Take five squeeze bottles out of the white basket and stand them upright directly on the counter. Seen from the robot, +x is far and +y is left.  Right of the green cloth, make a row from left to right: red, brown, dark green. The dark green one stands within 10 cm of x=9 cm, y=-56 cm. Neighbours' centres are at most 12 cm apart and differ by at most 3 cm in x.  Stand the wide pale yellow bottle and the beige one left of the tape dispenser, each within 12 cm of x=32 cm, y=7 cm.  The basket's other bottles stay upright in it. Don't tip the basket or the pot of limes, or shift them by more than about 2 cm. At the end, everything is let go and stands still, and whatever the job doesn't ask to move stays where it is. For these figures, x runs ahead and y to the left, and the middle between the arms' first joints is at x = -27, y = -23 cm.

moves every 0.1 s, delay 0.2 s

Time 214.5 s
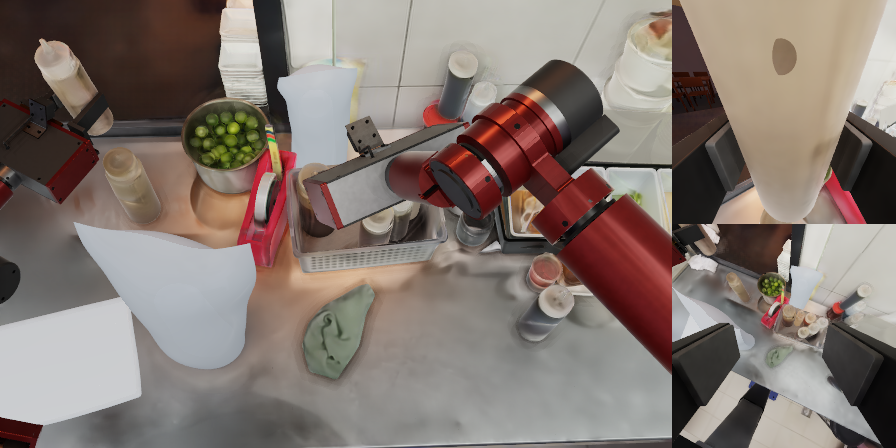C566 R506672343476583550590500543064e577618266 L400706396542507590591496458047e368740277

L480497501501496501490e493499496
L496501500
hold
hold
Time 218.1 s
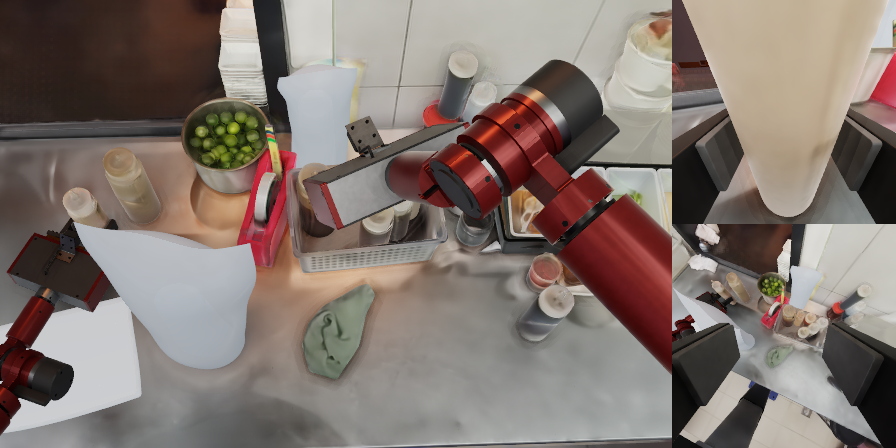C566 R506672343476583550590500543064e577618266 L394784382534512593594500465074e360751254

hold
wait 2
L499496497
L497493493
L496492492
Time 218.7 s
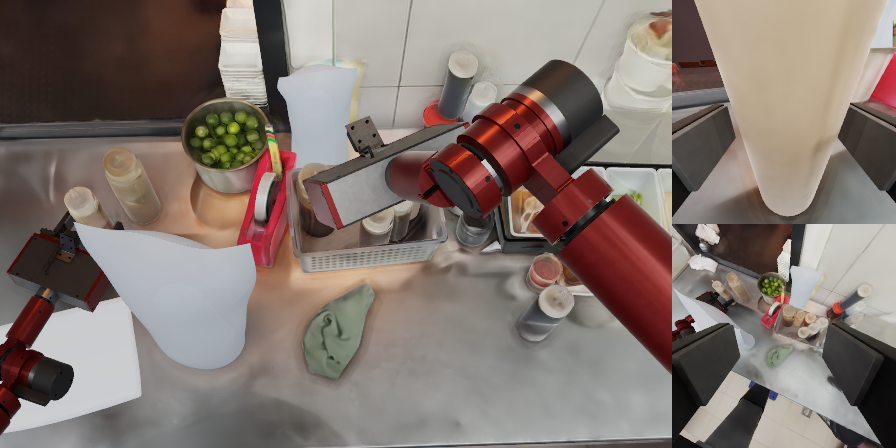C566 R506672343476583550590500543064e577618266 L394784382534512593594500465078e359751253

L496492492
L497492491
L497492491
L496492492
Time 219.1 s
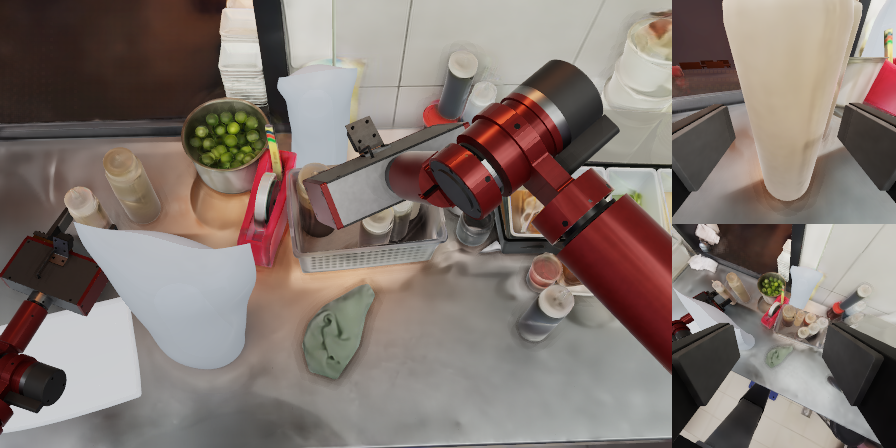C566 R506672343476583550590500543064e577618266 L393780378534512593594500465078e358751248

L496492492
L496492491
L496492491
L497492492
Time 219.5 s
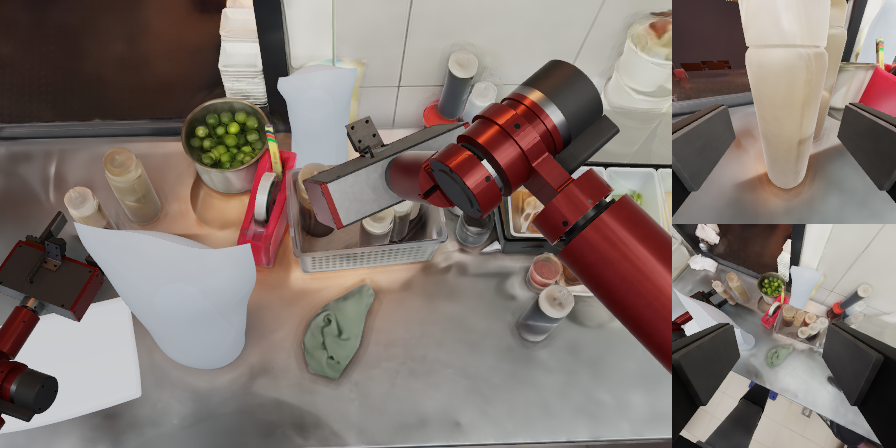C566 R506672343476583550590500543064e577618266 L391776375534512593594500465078e357752243

L497492492
L496492492
L496492492
L497492492
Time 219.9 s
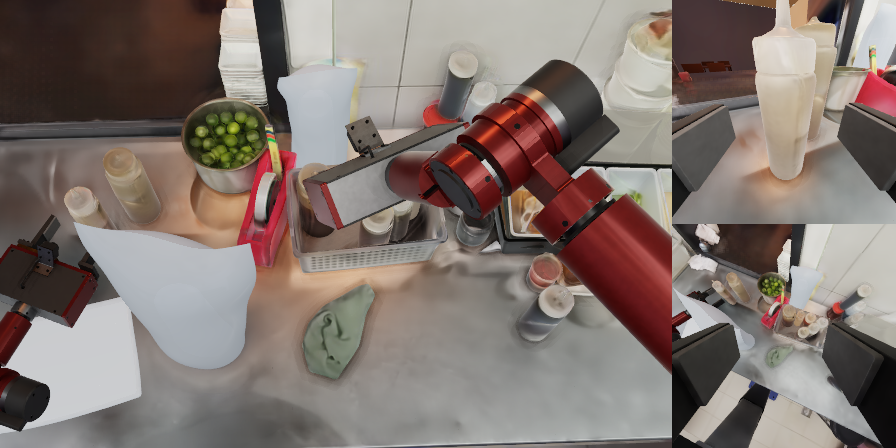C566 R506672343476583550590500543064e577618266 L390773371534512593594500465078e356752239

L497492492
L498496495
hold
hold
